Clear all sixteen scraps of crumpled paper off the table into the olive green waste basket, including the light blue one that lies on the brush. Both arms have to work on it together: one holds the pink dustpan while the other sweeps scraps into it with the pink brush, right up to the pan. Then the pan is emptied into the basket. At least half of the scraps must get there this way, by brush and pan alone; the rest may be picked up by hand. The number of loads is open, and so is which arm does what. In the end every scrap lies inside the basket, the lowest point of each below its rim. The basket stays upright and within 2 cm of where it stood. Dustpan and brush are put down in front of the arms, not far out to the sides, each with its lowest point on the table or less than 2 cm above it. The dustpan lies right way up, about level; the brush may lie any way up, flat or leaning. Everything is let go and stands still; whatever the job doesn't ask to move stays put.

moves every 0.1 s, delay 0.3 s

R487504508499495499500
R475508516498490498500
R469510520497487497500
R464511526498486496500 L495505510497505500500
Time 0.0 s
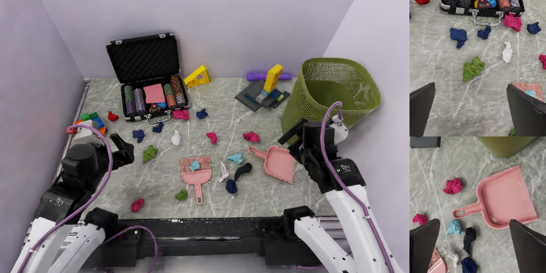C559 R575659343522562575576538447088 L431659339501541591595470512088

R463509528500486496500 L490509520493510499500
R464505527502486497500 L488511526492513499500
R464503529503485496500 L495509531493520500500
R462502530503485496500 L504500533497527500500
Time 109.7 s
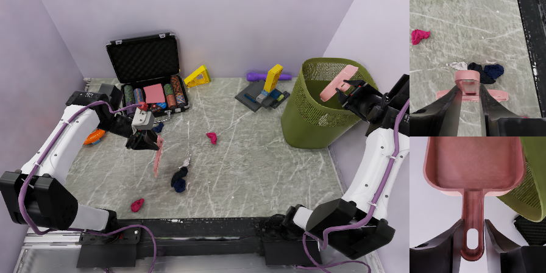C559 R605622372510548587449578463026 L467655340588548493491501400022

R501499500493468442490 L502503494500493503490
R502497500492463432490 L502503492500491503490
R501499499491460427490 L502503492500490504490
R501501498490459425490 L502505493500490505490
R503502498490460424490 L501507496500489507490
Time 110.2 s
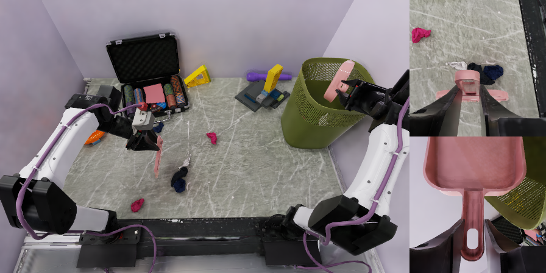C559 R605621373509549587483587453026 L467655340588547496495500400022

R506504498489460423490 L500509498500489507490
R508504497489461423490 L499509499500488507490
R510502498490461422490 L498509500500488507490
R501491497495464442490 L498509500501488507490
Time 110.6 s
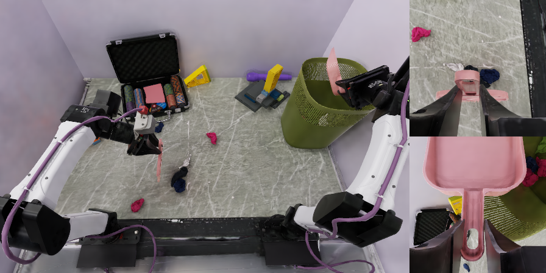C559 R602621373506549587557570457026 L469655337588548501502499400022

R490480497499467461490 L499508501501488507490
R480470497502469478490 L499509501501487507490
R469470498502469488490 L498508502501487507490
R460480497501468494490 L498508503502486507490
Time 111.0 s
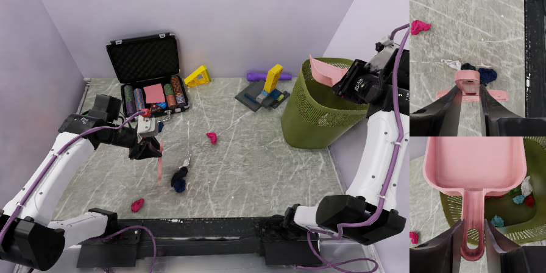C559 R601621372505552586597517484026 L469655334586550507509498400022

R455489497499468497490 L497507504502486506490
R452499494498468499490 L498507505502486506490
R450502493499468500490 L497507506502486506490
R450509490500469500490 L497507506502486506490
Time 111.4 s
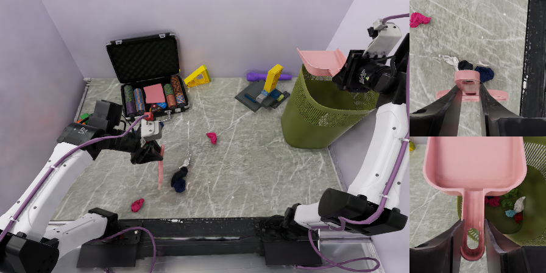C559 R592611372486549586599502515026 L470657332583554513518497402022

R450514488501470500490 L497507507503487505490
R460514490501476500490 L497506508503488505490
R462520487500478501490 L497504509504489504490
R464521486502480501490 L497504509504489504490
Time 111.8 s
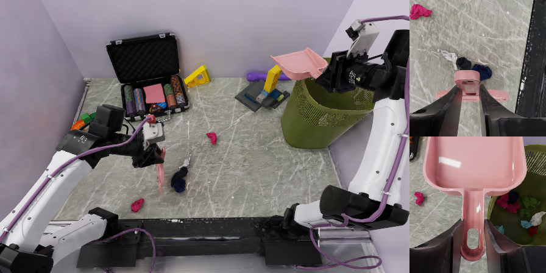C559 R579613371463550578591502542026 L470658330581556518525496403022

R464523486502481501490 L497504508504489504490
R463524486503482501490 L497504508504489504490
R465521489505482501490 L497503508504489503490
R468522491505484501490 L497503509504489503490
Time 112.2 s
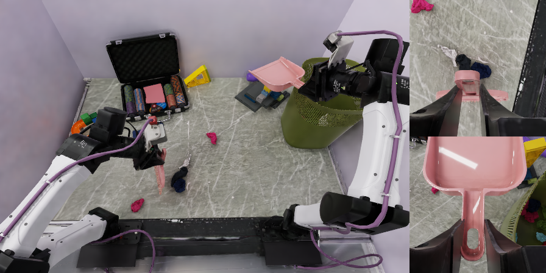C559 R570620367450552569582504557026 L470658330579558521529496404022

R468523491505484501490 L497503509504489503490
R466524492505484501490 L498502509504489503490
R467523492505485502490 L498502510505490503490
R468524493505484502490 L497503510505490503490
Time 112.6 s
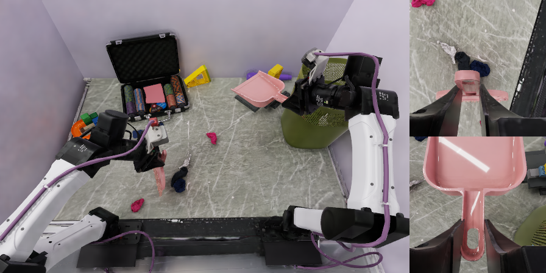C559 R559630362439552559571504570026 L470659329576560525534495406022

R469526493505483502490 L497502510505489503490
R471525494505483502490 L497502510505489502490
R471529494505481502490 L497501510505489502490
R472531494505480503490 L497501511505489502490
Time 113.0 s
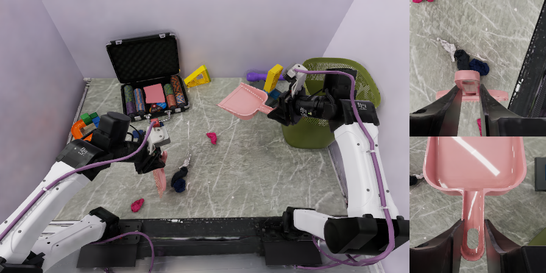C559 R550639358431552550561504579026 L471660328574562527538495408022

R475529494505480503490 L497501511505490502490
R476533495504478503490 L498501511505490502490
R477537497504476503490 L498501511506490502490
R480533497503478503490 L498500511506490501490
